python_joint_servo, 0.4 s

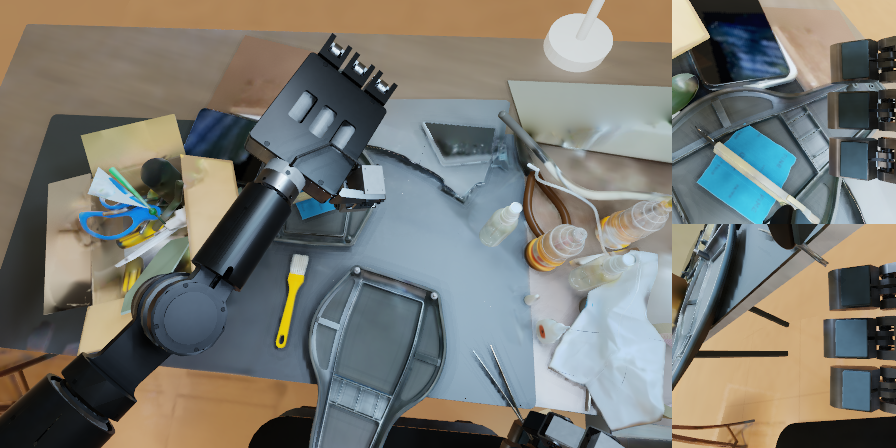R joints 93 -95 -107 -74 149 -81 -27, 328 -159 -8, 50 86 -12, 33 -6 94, 31, tips -109 -67 130, -102 -103 129, -77 -120 129, -55 -140 122. L joints -118 -75 -60 49 -73 12 -104, 646 101 102, 4 33 -94, 97 20 11, 37, tips -113 67 130, -106 109 132, -82 128 130, -58 146 122. Camera 387 39 613, 31 10 -95, 8 -99 -8
right.servo_j([1.621, -1.664, -1.870, -1.290, 2.592, -1.412, -0.466])
right.gripper.move(0.031)
right.move_thumb(-0.109, -0.067, 0.130)
right.move_index(-0.102, -0.103, 0.129)
right.move_middle(-0.077, -0.120, 0.129)
right.move_ring(-0.055, -0.140, 0.122)
left.servo_j([-2.058, -1.312, -1.042, 0.857, -1.274, 0.214, -1.814])
left.gripper.move(0.037)
left.move_thumb(-0.113, 0.067, 0.130)
left.move_index(-0.106, 0.109, 0.132)
left.move_middle(-0.082, 0.128, 0.130)
left.move_ring(-0.058, 0.146, 0.122)

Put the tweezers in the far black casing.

right.servo_j([1.620, -1.675, -1.840, -1.287, 2.581, -1.395, -0.487])
right.gripper.move(0.030)
right.move_index(-0.102, -0.104, 0.130)
left.gripper.move(0.036)
left.move_thumb(-0.113, 0.067, 0.129)
left.move_index(-0.105, 0.109, 0.132)
left.move_ring(-0.058, 0.145, 0.122)
